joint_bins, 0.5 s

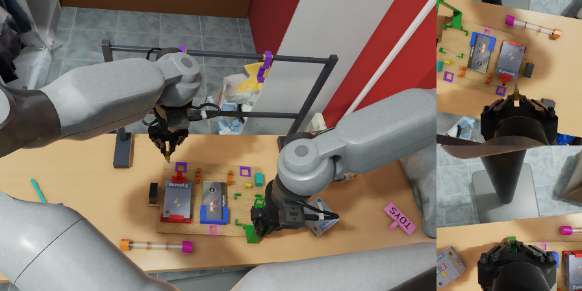R joints 50 66 -89 127 18 -14 -62, 234 -18 110, -7 1 -100, 16 99 0, 12. L joints 126 48 -85 -102 2 -30 66, 461 192 148, 2 2 -100, -11 99 2, 12. Camera 15 232 873, 53 -20 -83, -16 -98 14

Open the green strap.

123 132 126 132 127 119 133 23 128 128 128 128 128 128 128 1
